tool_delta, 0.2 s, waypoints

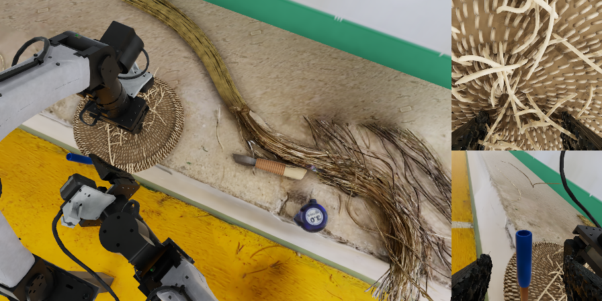R -252 634 183, -65 9 75, 69 -34 64, 56. L -209 718 310, 0 100 -1, 91 -1 -41, 55. Camera 749, 0 94 33, 100 0 0

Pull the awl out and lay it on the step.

R478498516498492499499 L490498498500501499501
